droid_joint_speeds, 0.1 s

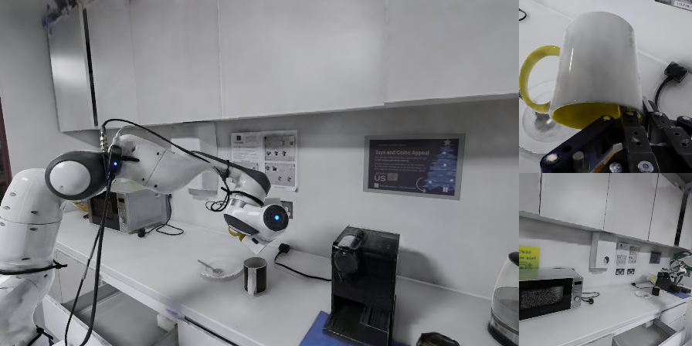R joints -35 18 -1 -104 70 111 65, 653 -224 191, 62 63 -47, 70 -71 -2, 10. Camera -100 -776 551, 80 58 -13, 58 -81 -2

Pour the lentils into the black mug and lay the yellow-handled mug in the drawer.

[0.08, -0.25, 0.02, -0.30, -0.12, -0.03, -0.03, 1.00]
